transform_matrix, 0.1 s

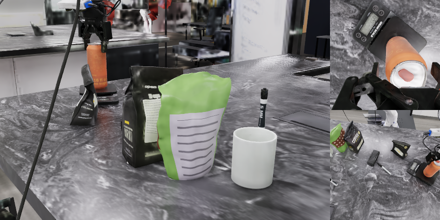R 595 221 160, 0 0 -100, -3 100 0, 88. Camera -184 -829 354, 70 65 -30, 68 -73 0
matrix: -1.000 -0.028 0.003 0.595 -0.028 1.000 -0.004 0.221 -0.003 -0.004 -1.000 0.160; gripper: 0.088

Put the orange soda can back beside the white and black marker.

matrix: -1.000 -0.028 0.004 0.593 -0.028 1.000 -0.004 0.222 -0.003 -0.004 -1.000 0.160; gripper: 0.087
